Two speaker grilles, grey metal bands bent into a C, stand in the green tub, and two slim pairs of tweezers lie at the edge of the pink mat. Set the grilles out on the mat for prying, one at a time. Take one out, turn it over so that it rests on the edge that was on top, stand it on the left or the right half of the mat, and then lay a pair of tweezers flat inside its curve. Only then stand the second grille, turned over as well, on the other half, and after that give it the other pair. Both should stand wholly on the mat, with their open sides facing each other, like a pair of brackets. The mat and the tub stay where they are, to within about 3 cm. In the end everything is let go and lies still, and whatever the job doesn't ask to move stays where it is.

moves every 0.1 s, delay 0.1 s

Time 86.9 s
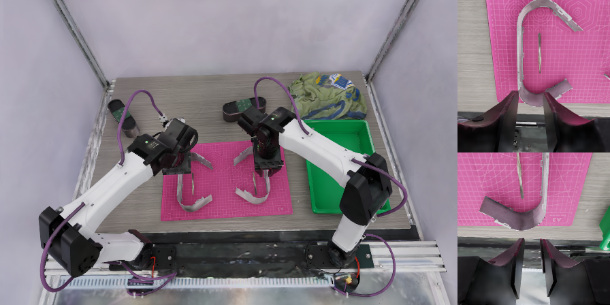C560 R520703352497599514600502509023 L455699354496586551600503503029

done
